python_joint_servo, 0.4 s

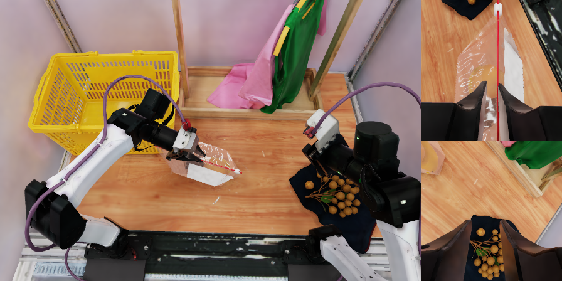R joints 15 44 76 -64 -13 -32, 188 -234 333, 73 43 -52, 65 -68 34, 35. L joints -29 80 72 -54 59 71, 206 48 242, -20 -87 -45, -93 31 -19, 15. Camera -167 0 971, 51 3 -86, 3 -100 -1
right.servo_j([0.257, 0.771, 1.322, -1.112, -0.230, -0.561])
right.gripper.move(0.035)
left.servo_j([-0.500, 1.391, 1.260, -0.945, 1.030, 1.234])
left.gripper.move(0.015)

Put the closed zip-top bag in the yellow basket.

right.gripper.move(0.036)
left.servo_j([-0.494, 1.397, 1.229, -0.942, 1.026, 1.244])
